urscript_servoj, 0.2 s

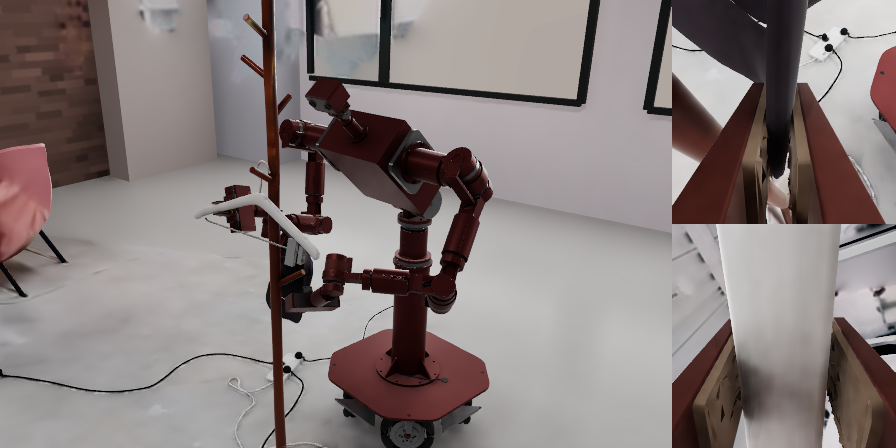R joints 151 -105 -100 -90 80 9 21, 723 -113 1034, 90 31 31, 16 43 -89, 24. L joints -2 75 -28 -76 -95 64 77, 567 78 730, -21 -78 -59, -92 36 -14, 4. Base. Camera 1535 1404 1600, -60 -72 -34, -77 64 0
servoj([2.6361, -1.8288, -1.7457, -1.5783, 1.4018, 0.1526, 0.3748]) # right
rq_move(171) # right
servoj([-0.0416, 1.3030, -0.4927, -1.3316, -1.6514, 1.1090, 1.3427]) # left
rq_move(240) # left
set_base([0.000, 0.000, 0.0000])

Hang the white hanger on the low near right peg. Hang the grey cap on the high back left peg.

servoj([2.7116, -1.7177, -1.8420, -1.5498, 1.3981, -0.0171, 0.5582]) # right
rq_move(255) # right
servoj([-0.0321, 1.2571, -0.4744, -1.4777, -1.5744, 1.1026, 1.1677]) # left
rq_move(255) # left
set_base([0.000, 0.000, 0.0007])
